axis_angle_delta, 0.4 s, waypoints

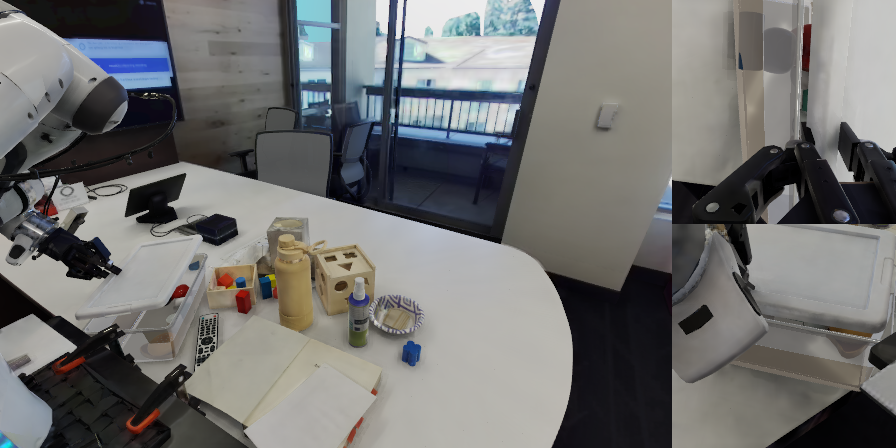R 350 343 150, 41 -60 -69, 38 -57 73, 25. Camera -10 -539 653, 78 45 -44, 49 -87 -1

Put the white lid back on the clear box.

position: 0.0 -0.6 -2.2; rotation: 0.81 0.55 0.21 4.2; gripper: 0.0
